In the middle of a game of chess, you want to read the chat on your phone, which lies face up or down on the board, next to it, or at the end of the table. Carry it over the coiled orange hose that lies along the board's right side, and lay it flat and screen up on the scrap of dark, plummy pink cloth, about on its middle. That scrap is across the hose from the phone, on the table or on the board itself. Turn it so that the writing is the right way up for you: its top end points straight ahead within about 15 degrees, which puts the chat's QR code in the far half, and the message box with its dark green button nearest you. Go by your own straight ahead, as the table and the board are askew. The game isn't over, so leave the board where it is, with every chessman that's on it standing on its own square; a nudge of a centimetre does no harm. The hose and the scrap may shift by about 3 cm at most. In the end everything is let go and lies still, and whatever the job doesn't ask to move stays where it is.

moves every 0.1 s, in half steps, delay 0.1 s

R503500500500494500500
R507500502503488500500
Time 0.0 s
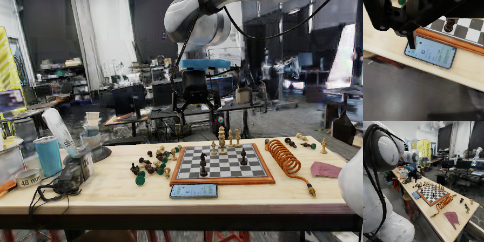C514 R507547417499598478402494480088e581469337

R515500505506474500500
R524500509507464499500
R531500510510454499500
R535500512511448501500
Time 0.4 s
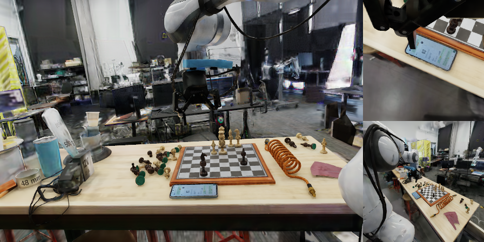C514 R508548417501598479406494467088e581469336

R539500511511446501500
R540500510513444502500
R543508507513444502500
R545516506514444504500
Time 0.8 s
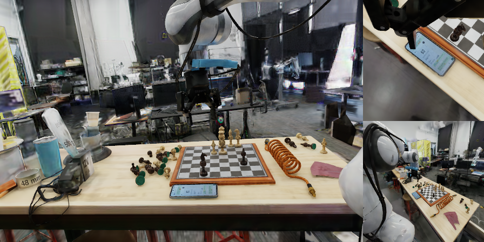C514 R511548419504598483416494446088e582469336

R545532506514444504500
R546546504512444505500
R548560503512442505500
R548570503512442505500
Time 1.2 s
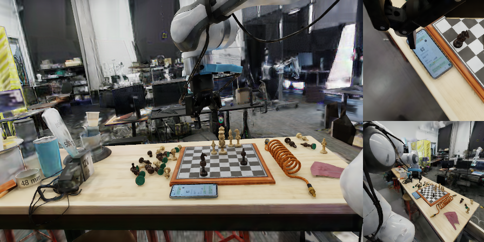C514 R515552421505599489434495425088e583469333

R548580503512442505500
R547586502511444506500
R545592500511446506500
R543594500509450508500
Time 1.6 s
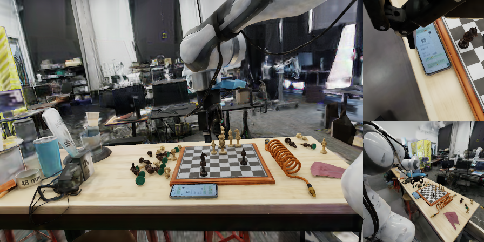C514 R520566423504600494460496408088e585469332

R538578498510458505500
R533578498510464505500
R528578499507468505500
R523576499505472503500
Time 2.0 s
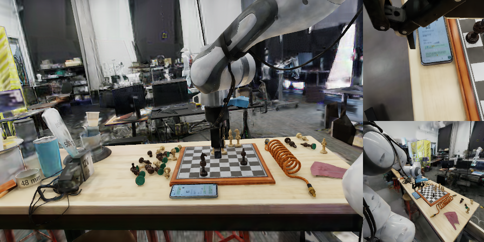C514 R524577424501600497476497403088e586469332

R518572500504480502500
R513564499504486502500
R510554502504490502500
R508544501503492500500
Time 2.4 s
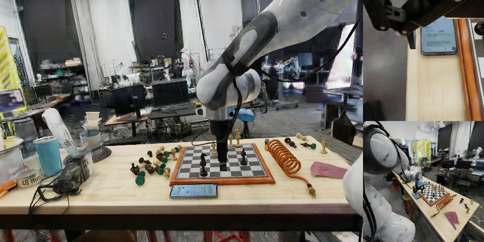C514 R525588423500600498485498401088e585469335

R507528502503494500500
R507522502
R507520502
R507520502
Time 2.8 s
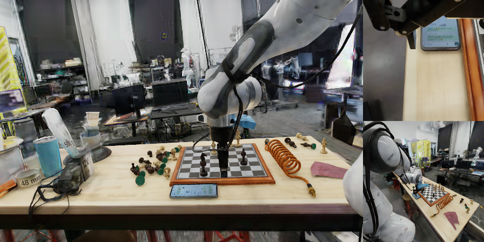C514 R525592423500600498486498401088e584469337

R508522501
R508520501
R508520501
R507518502
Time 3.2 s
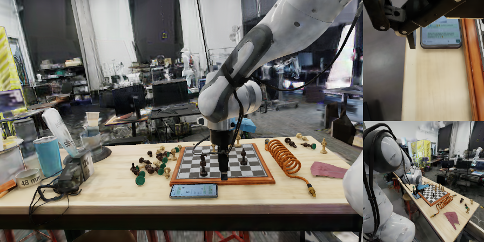C514 R525595423500600498486498401088e583469339

R507512502
R507508502
R507504502
R508502501
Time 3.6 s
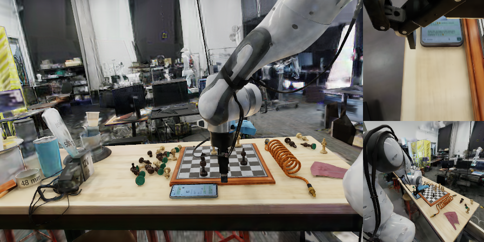C514 R525596423500600498486498401088e582469340

R508502501
R507502499
R506500498
R504498499
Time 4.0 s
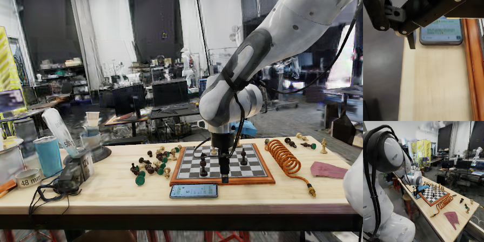C514 R526597424500600499487499401088e582469340

R502496499
R502496499
R502494499
R502496499
R502496499
hold
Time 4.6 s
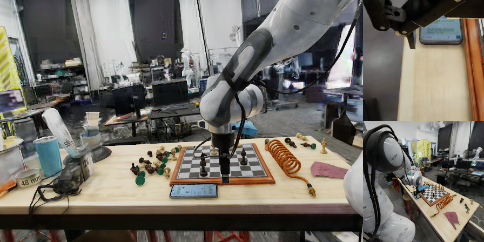C514 R526597424500600500488500401088e583469340

hold
hold
hold
hold
R502506499500500500460
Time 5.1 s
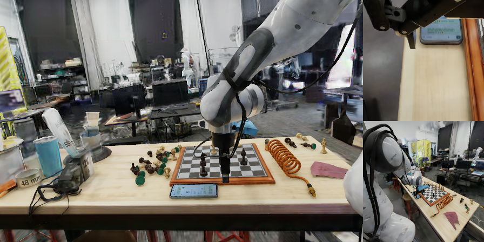C514 R526597424500600500488500401088e583469339

R502510499500500500460
R502522499500500500460
R501532502500500500460
R500540503500500500470
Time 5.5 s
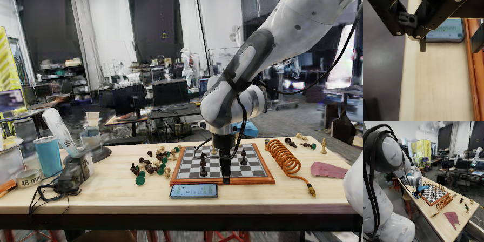C514 R527598423500600500488500401053e583469340

R498548504500500500481
R497548505500500500491
R494548505
R488542508
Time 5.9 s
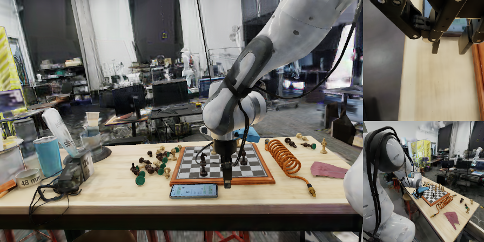C514 R528603422500600500488500401033e581470342

R484536509
R477528510
R470520511
R461514510
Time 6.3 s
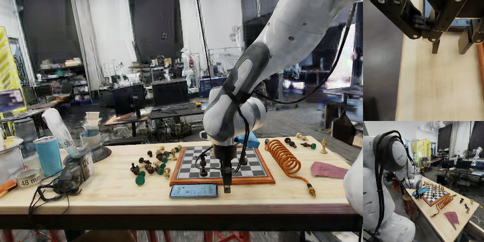C514 R527606422500600500489500401033e580470345

R452510513
R441510515
R433510514
R421512513
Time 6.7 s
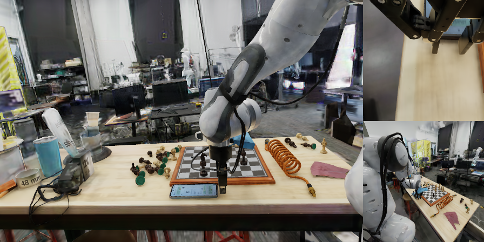C514 R522607423500600501490501401033e578470346

R416512513
R410518510496504498500
R414518509495504497500
R432518507495504497500
